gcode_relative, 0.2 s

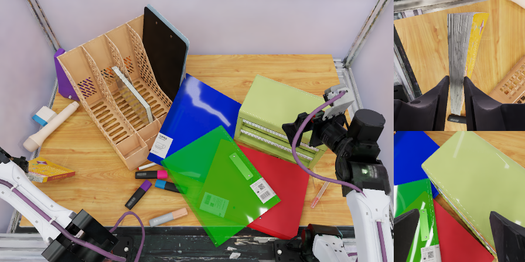R 284 -253 269, 86 42 -31, 40 -91 -12, 91. L 151 483 201, 32 42 -85, 95 -17 27, 18. Camera -167 7 972, 51 1 -86, 2 -100 -1

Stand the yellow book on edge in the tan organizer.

T2 G91 G1 X13.0 Y-8.2 Z9.1 A4.1 B4.7 C-5.2 S0.0
